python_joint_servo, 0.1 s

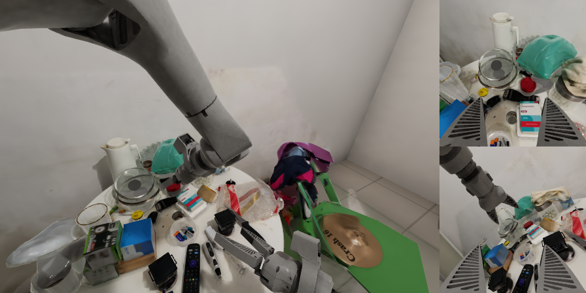R joints -102 -16 6 -143 42 -27 29, 347 -10 183, 67 73 -13, 53 -59 -61, 119. L joints -83 -8 143 -115 140 -54 45, 548 185 216, 47 53 -70, 75 -67 0, 119. Base. Camera 42 23 642, 87 0 -50, 0 -100 -1
right.servo_j([-1.781, -0.276, 0.102, -2.487, 0.732, -0.479, 0.513])
right.gripper.move(0.119)
left.servo_j([-1.447, -0.134, 2.500, -2.009, 2.437, -0.938, 0.788])
left.gripper.move(0.119)
base.move(0.000, 0.000, 0.000)

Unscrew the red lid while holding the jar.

base.move(0.010, -0.001, -0.010)
